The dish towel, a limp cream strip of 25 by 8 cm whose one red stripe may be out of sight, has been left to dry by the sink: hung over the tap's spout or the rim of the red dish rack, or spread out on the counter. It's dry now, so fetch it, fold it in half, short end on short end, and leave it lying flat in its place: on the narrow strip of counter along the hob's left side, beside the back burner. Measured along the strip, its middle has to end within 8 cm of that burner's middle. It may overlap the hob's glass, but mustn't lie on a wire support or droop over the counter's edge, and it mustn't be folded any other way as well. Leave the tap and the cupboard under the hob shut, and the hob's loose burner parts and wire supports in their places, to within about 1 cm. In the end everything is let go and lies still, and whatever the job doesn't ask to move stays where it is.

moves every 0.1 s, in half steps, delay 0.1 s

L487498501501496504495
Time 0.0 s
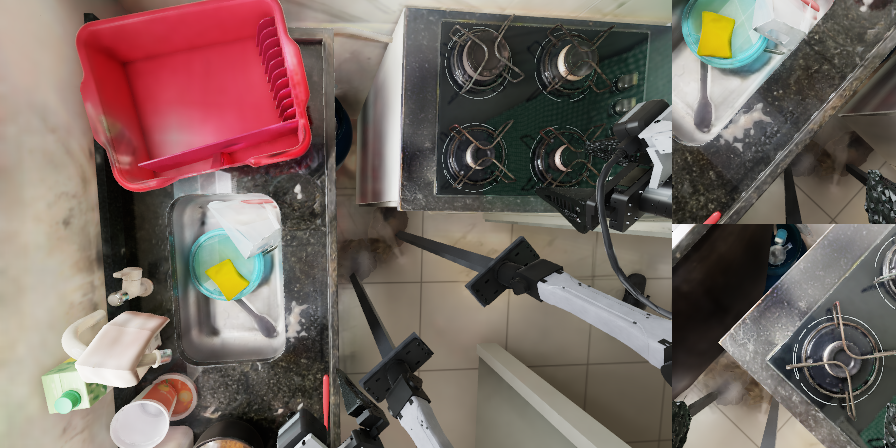C595 R587589264468588535574500567094 L498591181468589534575501567094

L476494501503490506495
L449488506507480516492
L428484507510470521495
L415484503510462521492
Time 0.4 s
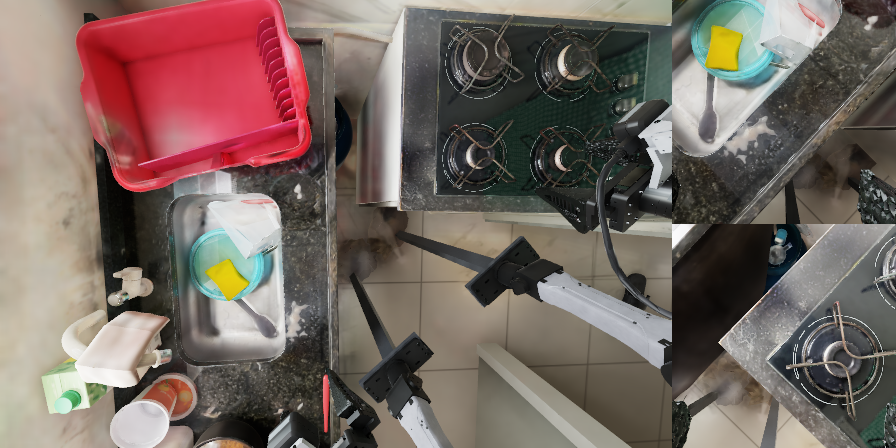C595 R587589264468588535574500567094 L493589183461585536571503570086

L409486497508458520494
L431492493506466514500
L432492492507464516494
L424486494508462520494
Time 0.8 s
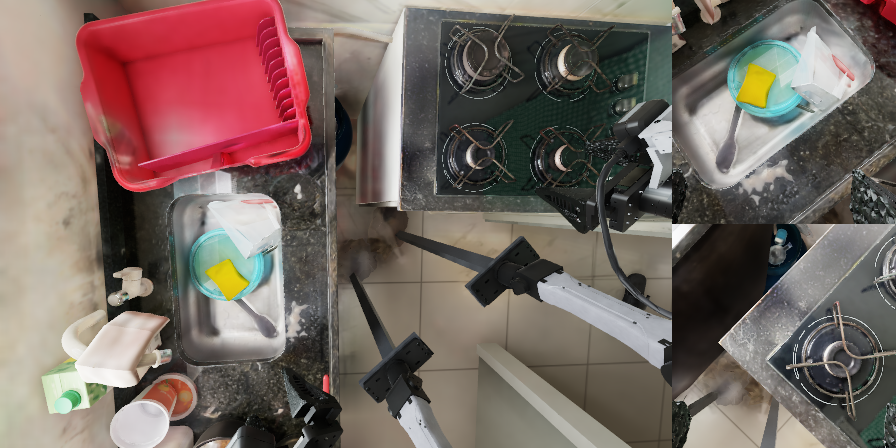C595 R587589264468588535574500567094 L481587185446578533558506581079

L435490494507468516500
L432494492506466514495
L424488494508462520495
L435490492507468516500
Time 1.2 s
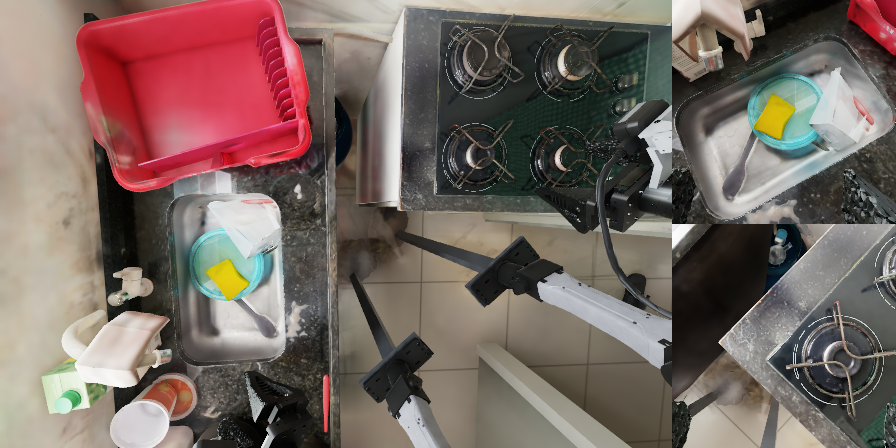C595 R587589264468588535574500567094 L467583187431568527541506591070

L434494490507466516494
L431488493507466518494
L436490493506468517500
L446492492504470513500
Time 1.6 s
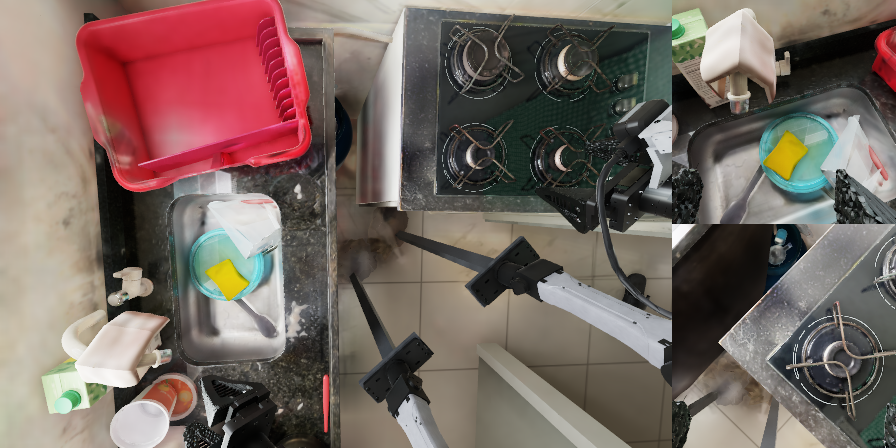C595 R587589264468588535574500567094 L458582187423561520528505596065

L450484493506474514500
L455478494507478516500
L462474496507480516500
L469470494506484514500
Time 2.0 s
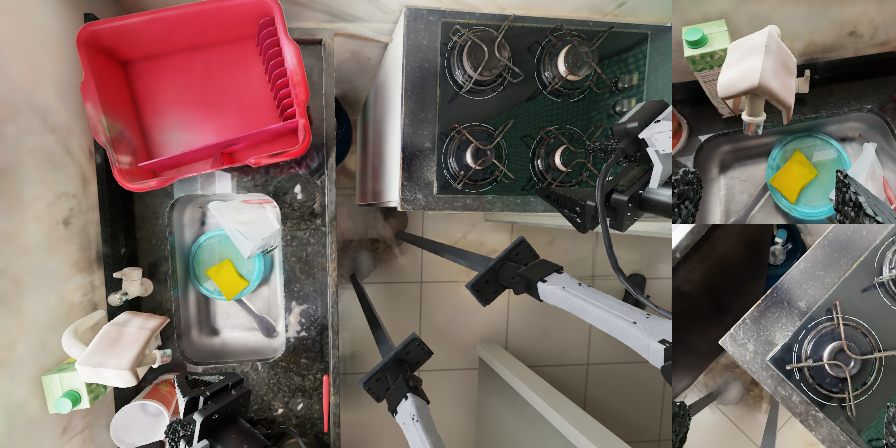C595 R587589264468588535574500567094 L451583187419557511517504599065

L475470494504486513500
L475468497504488513500
L476466499506488514500
L475466500506490514500
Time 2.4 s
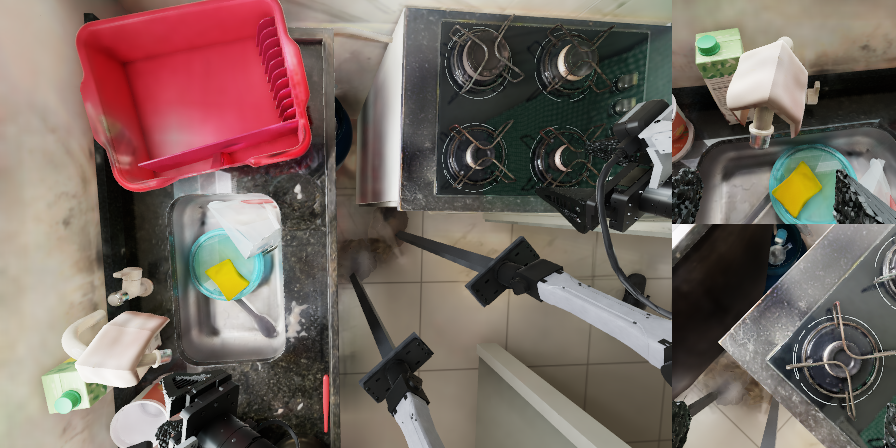C595 R587589264468588535574500567094 L447583186416555506510504599065

L476466499506490511500
L482468501504492510500
L486470500504494510500
L492470500504496510500
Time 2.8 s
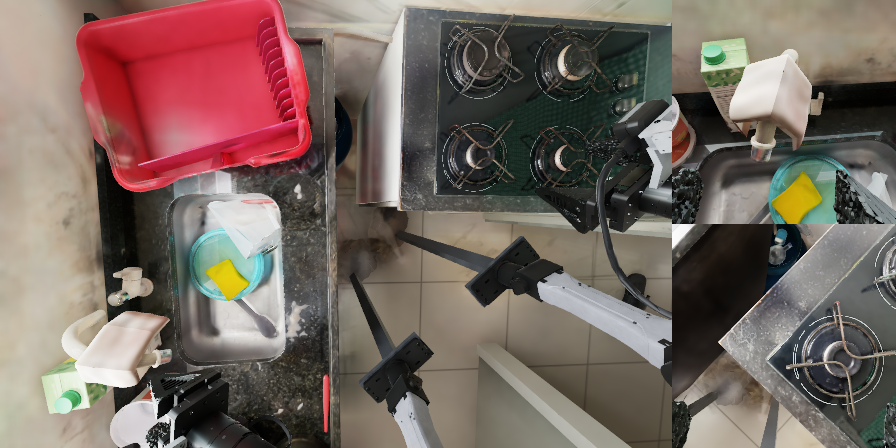C595 R587589264468588535574500567094 L445583186415553504507503600065

L492472500503498508500
L494474500504498507500
L494474500504498507500
L494476500503498506500
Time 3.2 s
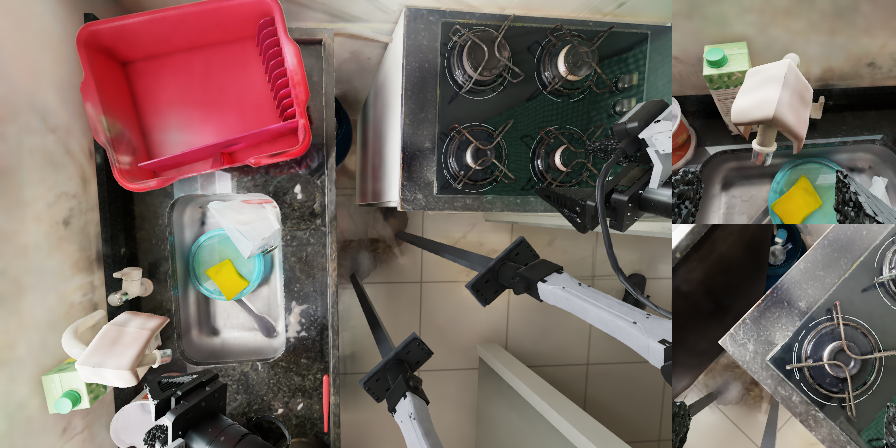C595 R587589264468588535574500567094 L444581186414551504506502600065

L497484500
L497494500
hold
hold
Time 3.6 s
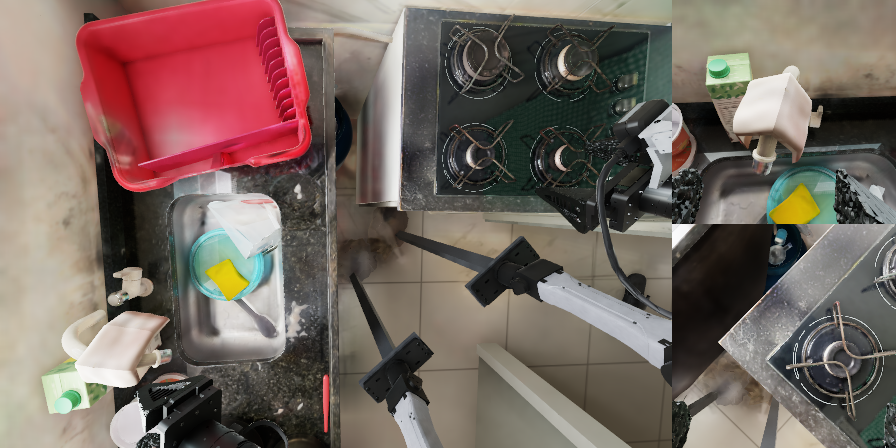C595 R587589264468588535574500567094 L444579186413549503505502600065

hold
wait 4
L489510500500504503500
L477520500500510506500
L462548499499520507500
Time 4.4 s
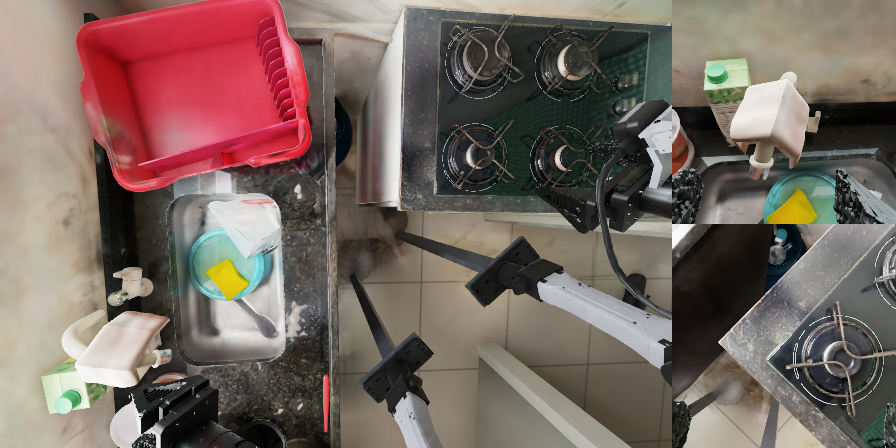C595 R587589264468588535574500567094 L442577187411546505505499600065

L452580492494526503500
L470568493492524497500
L472566500492528500500
L460568509494534503500
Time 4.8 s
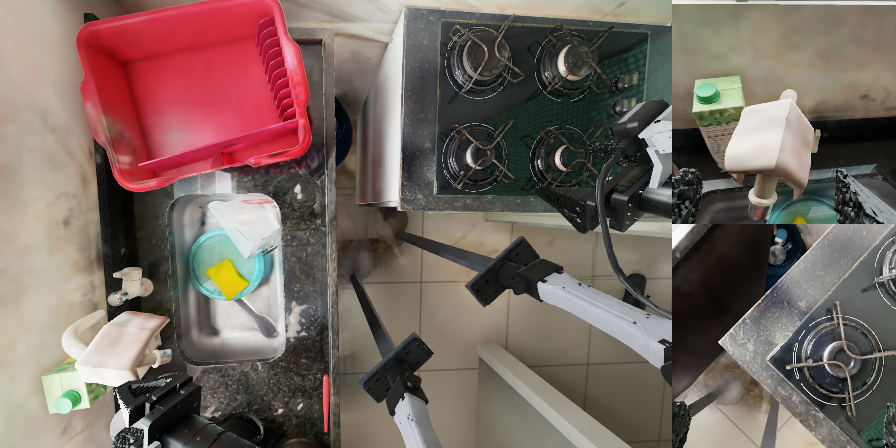C595 R587589264468588535574500567094 L433582185408538513513498599065

L469574503492528497500
L470584507492526494500
L473576513493526499500
L479568510493522496500
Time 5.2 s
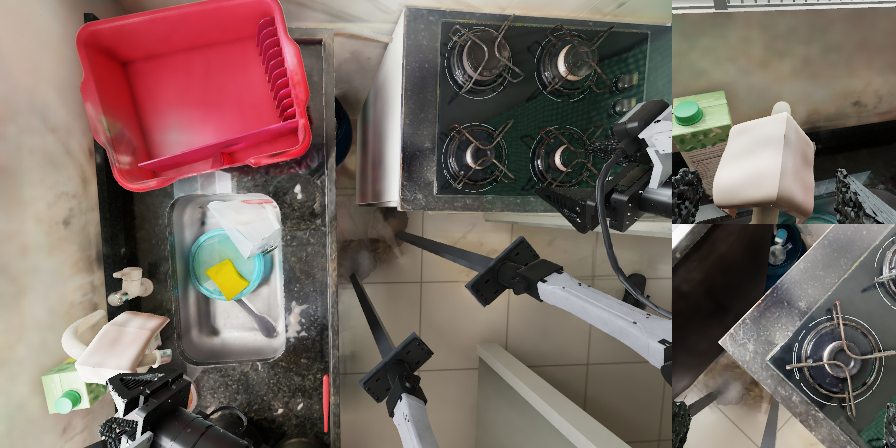C595 R587589264468588535574500567094 L426587185408534521521499598065

L483570508492516492500
L487560513493512493500
L490552510496510493500
L492552506496508493500
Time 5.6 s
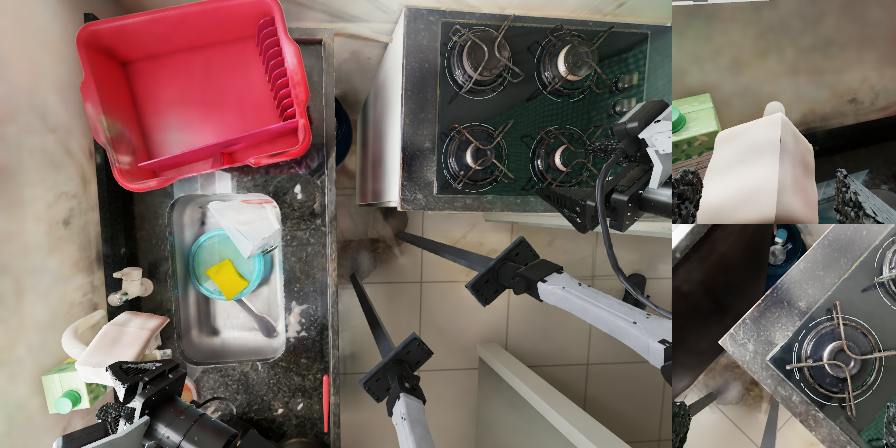C595 R587589264468588535574500567094 L422593186409534525527500596065

L492546503496506493500
L493544501494504494500
L493542501494504494500
L496536501496504496500
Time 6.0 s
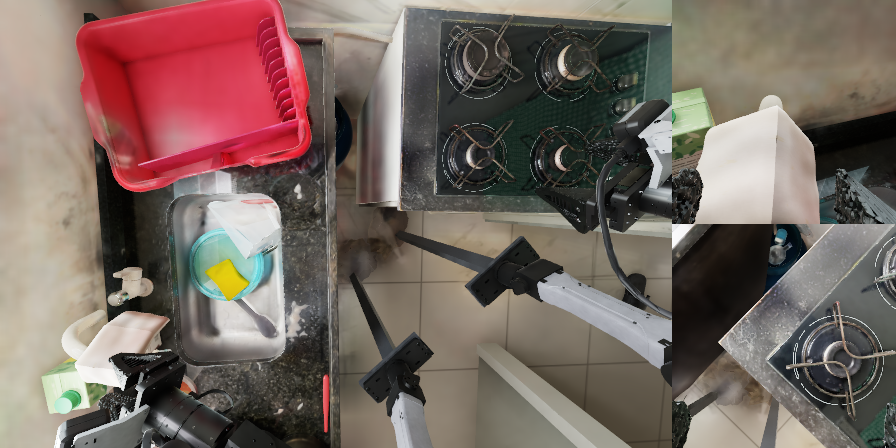C595 R587589264468588535574500567094 L420596187410535526528500596065

L494534500496504496500
L493534501496504496500
L496532501496504496481
L499526499496504496481
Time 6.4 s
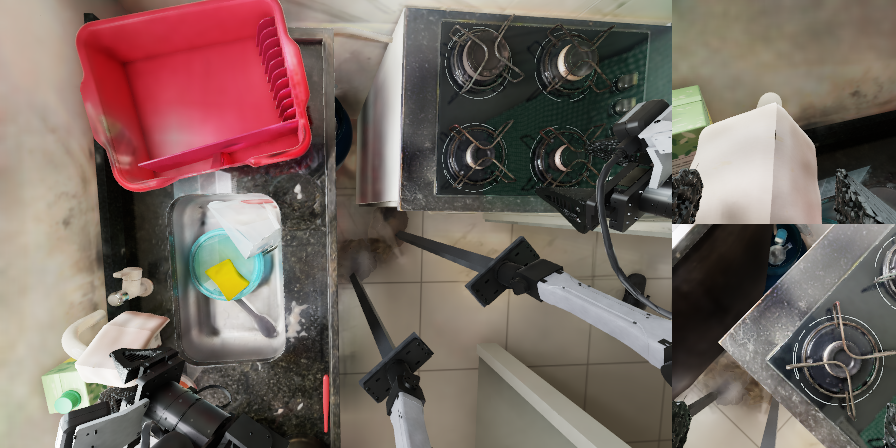C595 R587589264468588535574500567094 L419599188410536526528500596056

L501518499497504497491
L501516499
L503516497
L503516497
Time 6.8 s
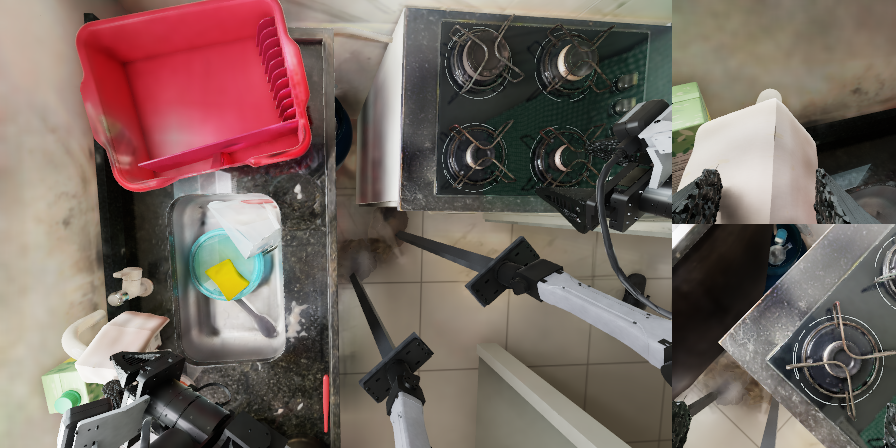C595 R587589264468588535574500567094 L419599188410536526528501596047

L503518497497504497481
L503518500497504497481
L503518500499502496491
L504516504
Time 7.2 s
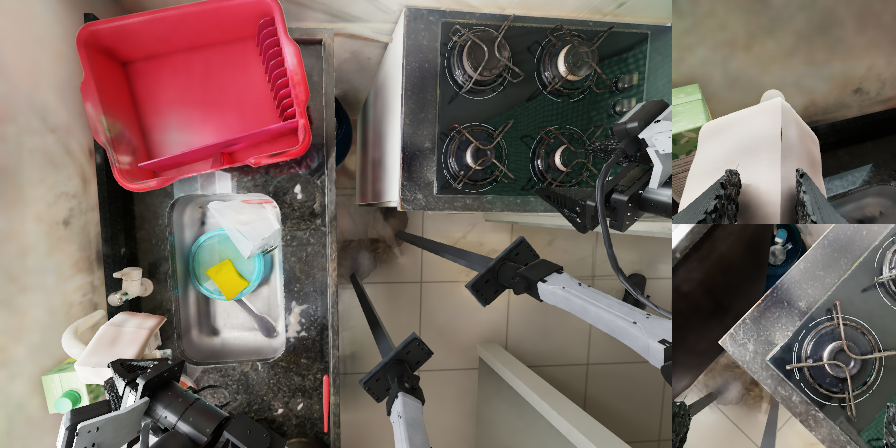C595 R587589264468588535574500567094 L418599187410535526529501596029

L504514504
L503512503
L503510503500502497481
L503510503500502497481
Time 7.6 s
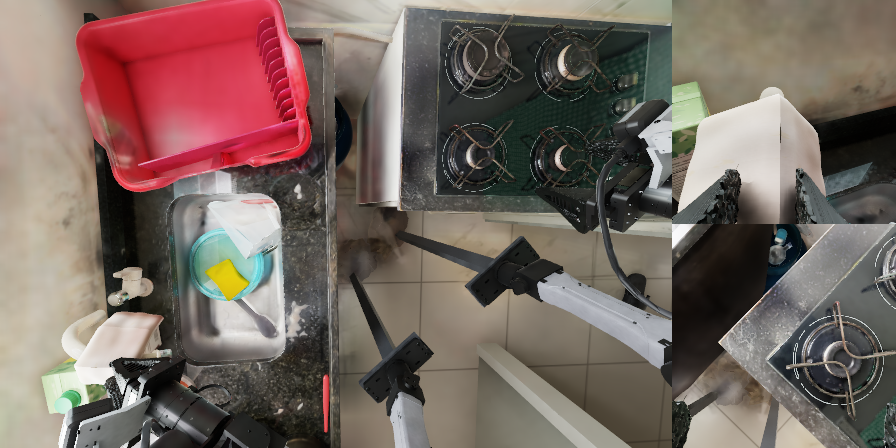C595 R587589264468588535574500567094 L418600187410536527529501596025

L504510501500500497489
L504514504499500496495
L504514501499500496495
L503514500499500496495
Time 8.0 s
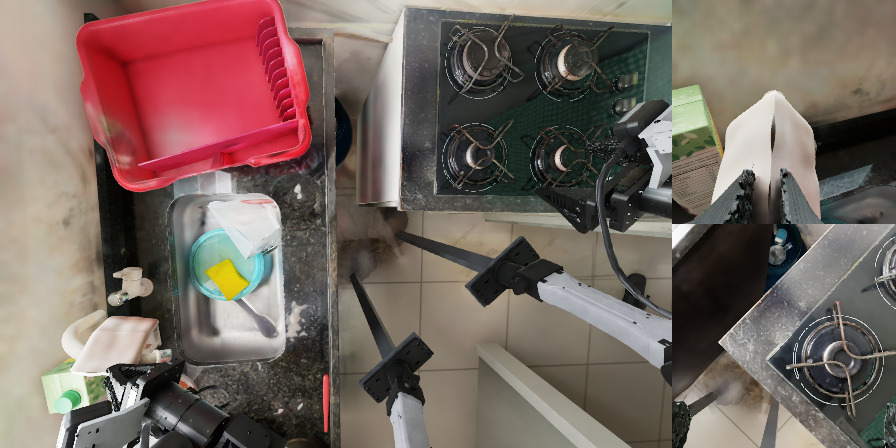C595 R587589264468588535574500567094 L418599187410535527529501596015

L503514500499500496486
L503514500
L501514499499500496488
L501516499499500496489
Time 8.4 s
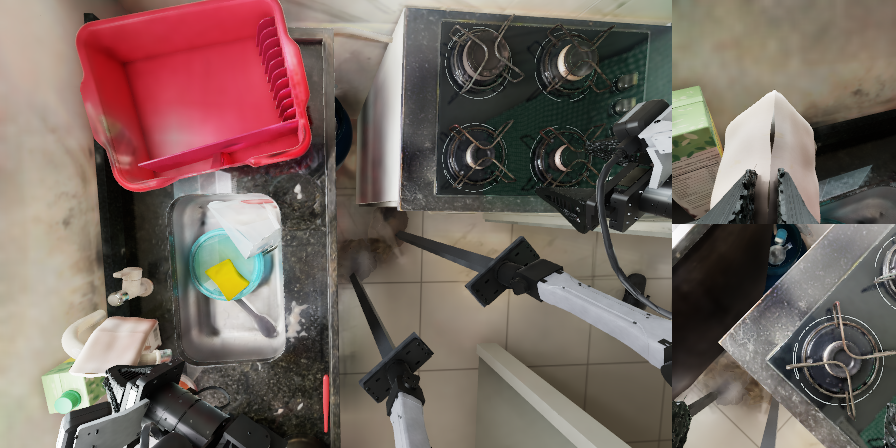C595 R587589264468588535574500567094 L418599187410535527529501596012

L503516500499500496489
L501516501
L501516501
L501516501
L501516501
L503516500
L503516500
L503516500
L503516500
L503518500
L503518500
L503516500
L501514501
L501510501
L500500500
L500490500
L500474500
L499464501
L500446500501500499490
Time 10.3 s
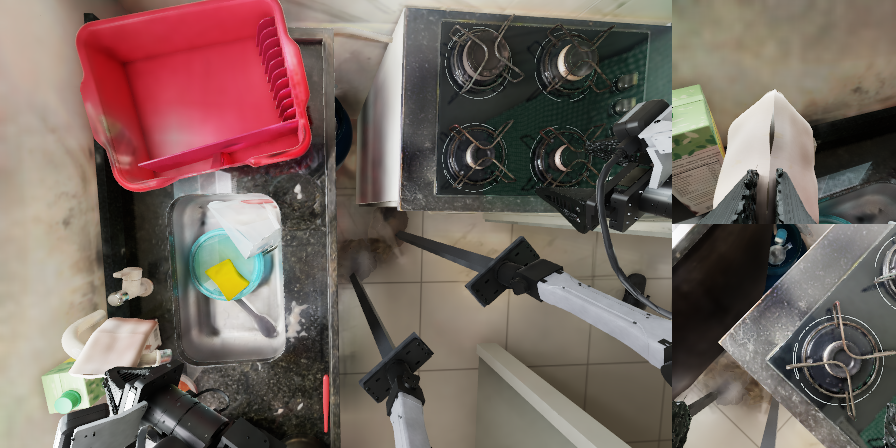C595 R587589264468588535574500567094 L419598187411537526529502596011

L501430501
L501408501501500501491
L501388501503500503492
L508376500504500507493
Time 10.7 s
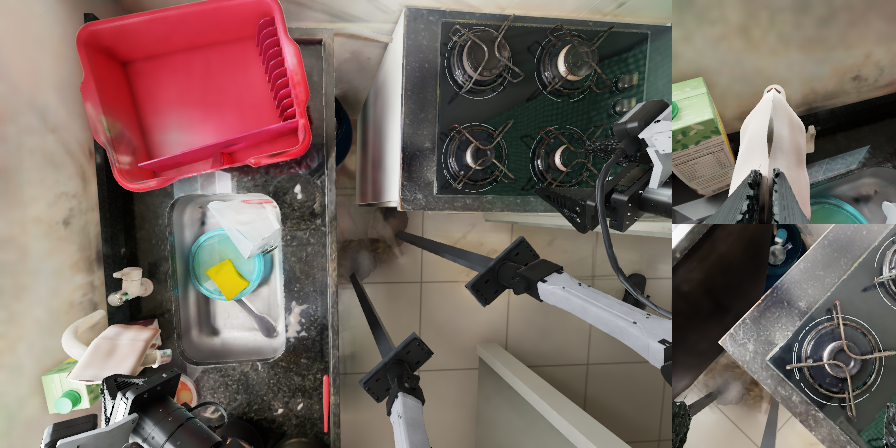C595 R587589264468588535574500567094 L421593186415547525530502595008

L517368497506502508494
L540370497506504508494
L558372496504508510494
L561388496506508511495
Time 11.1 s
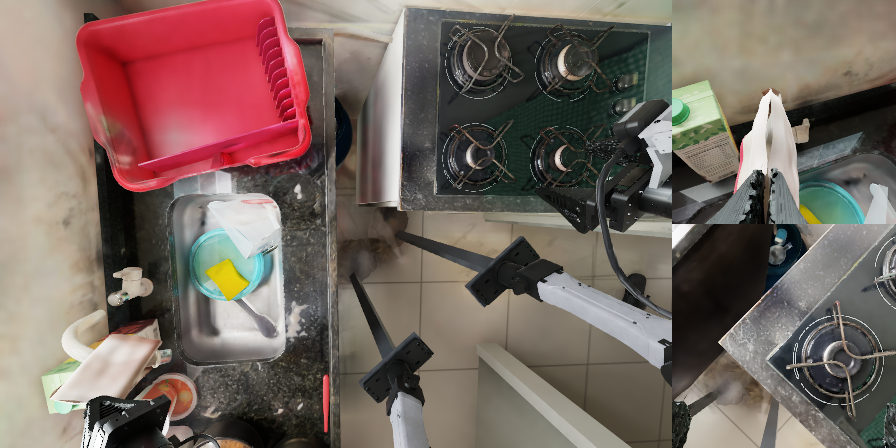C595 R587589264468588535574500567094 L425586185419552526532502595006

L559382497507508516495
L554376497507508521495
L548382500508508523495
L542392500507506521495
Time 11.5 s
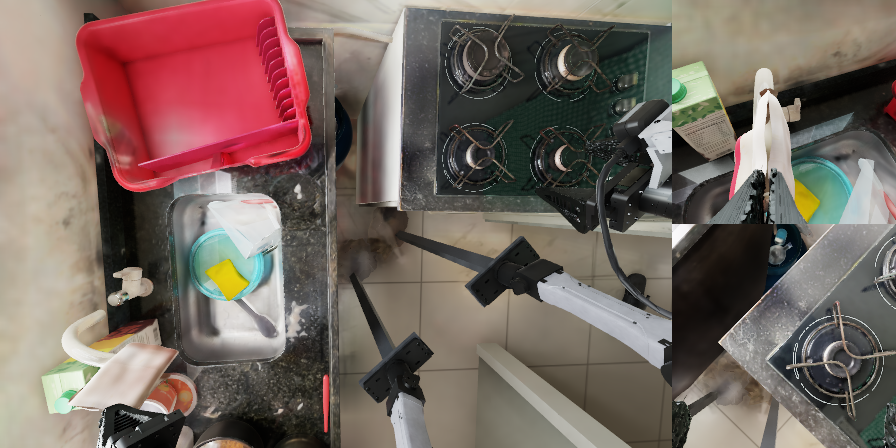C595 R587589264468588535574500567094 L432582184423556529535500594006

L537400500506504520495
L533404499506504520495
L534402500506504523495
L535400499506504523495
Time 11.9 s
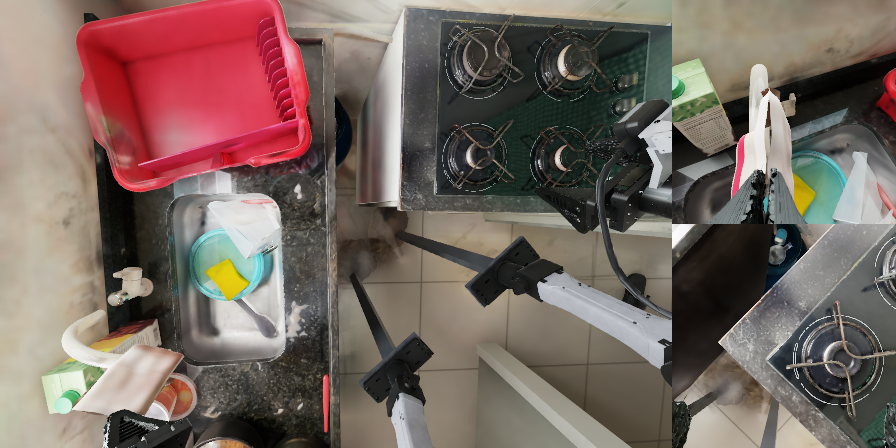C595 R587589264468588535574500567094 L435581184424558530537500593006

L538400499507504521495
L531406500506504520495
L525408500506502523495
L521410501506502523495
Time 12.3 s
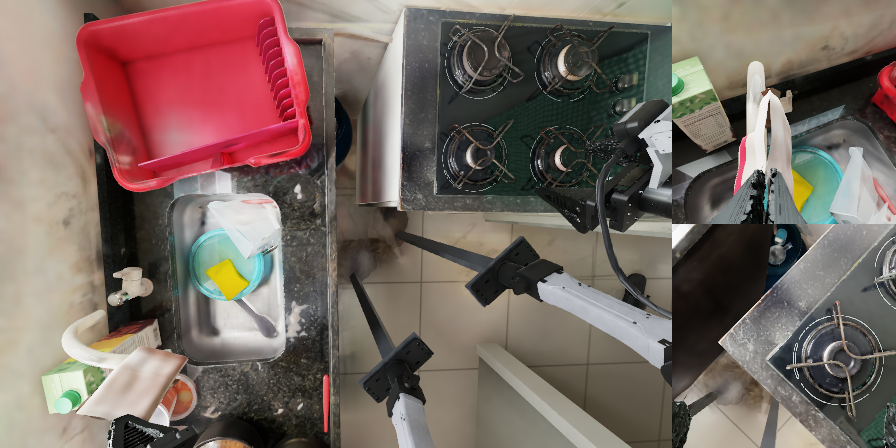C595 R587589264468588535574500567094 L437579184425558531538500592006

L520414500506502523495
L520414500506500523495
L520414500506500523495
L518422499506500520495
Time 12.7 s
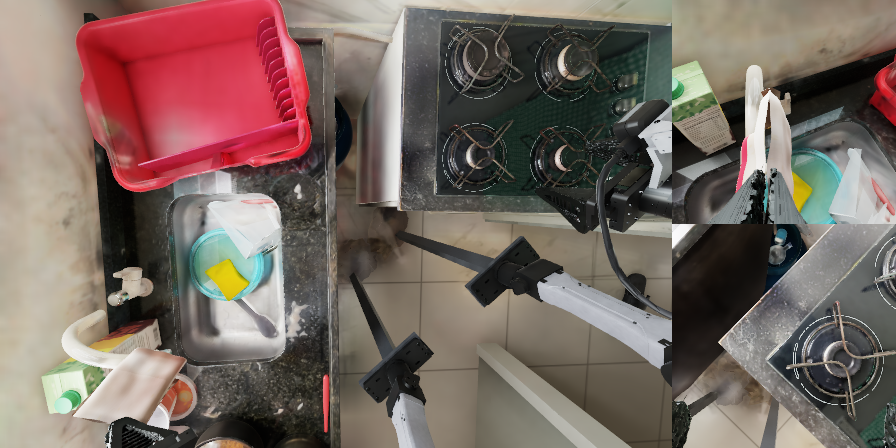C595 R587589264468588535574500567094 L438575185423555533539500592006

L510448496503498514495
L501480496500498506495
L493506499
L492512500
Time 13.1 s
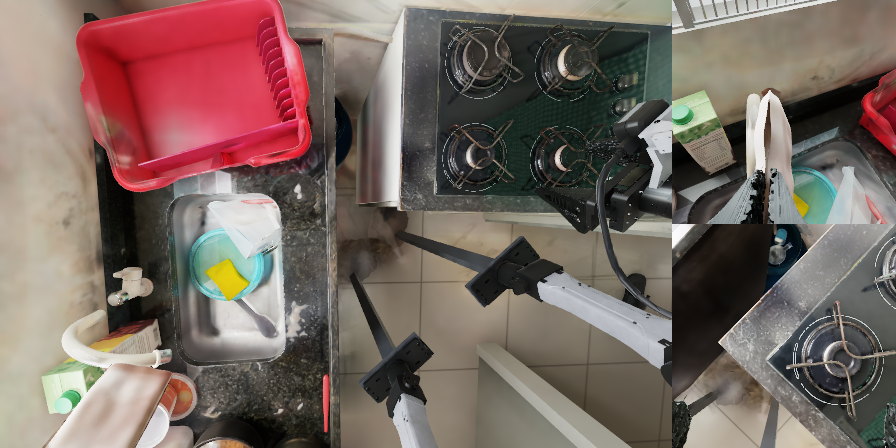C595 R587589264468588535574500567094 L441566184420549534540501592006

L492512500
L493512501
L493512501
L493512501
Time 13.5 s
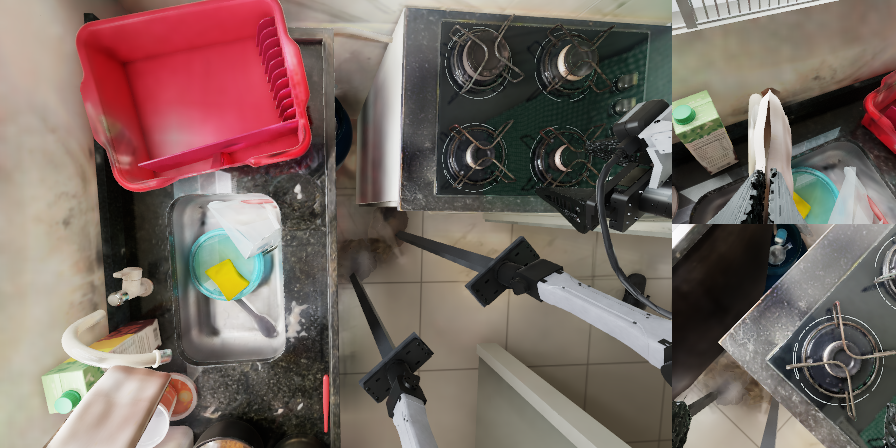C595 R587589264468588535574500567094 L440566184419549534539501592006

L494512503
L494510503
L496504501
L499502501
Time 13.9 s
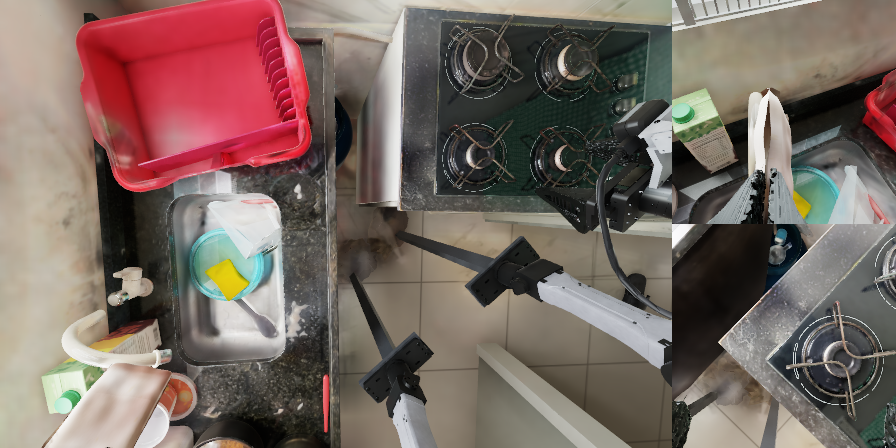C595 R587589264468588535574500567094 L440568184420550534539501592006

hold
hold
hold
hold
hold
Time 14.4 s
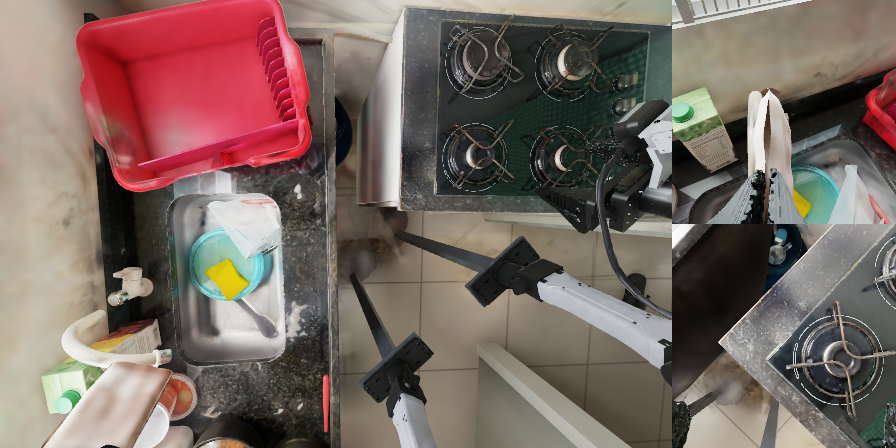C595 R587589264468588535574500567094 L439568184420550533539501592006

hold
hold
hold
hold
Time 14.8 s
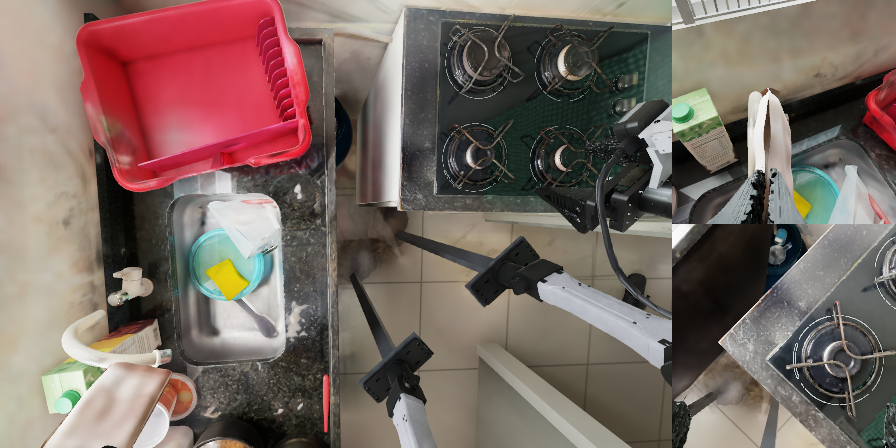C595 R587589264468588535574500567094 L439568184420550533539501592006

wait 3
L508504506500504500496
L518508513500506500496
L538520527500514500496
L559534537499520496496
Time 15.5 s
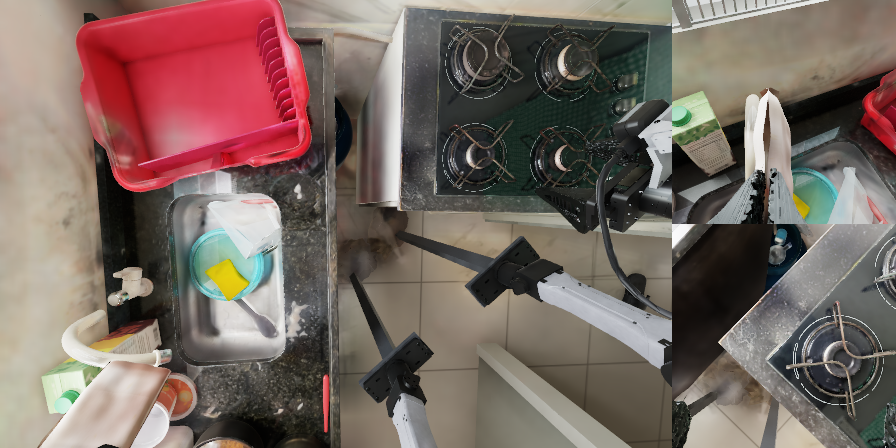C595 R587589264468588535574500567094 L440569187420549535541501591006

L575536541499524496496
L581528547499528499496
R499502501 L582530548499528499496
R497504503497504500493 L581534549499528499496
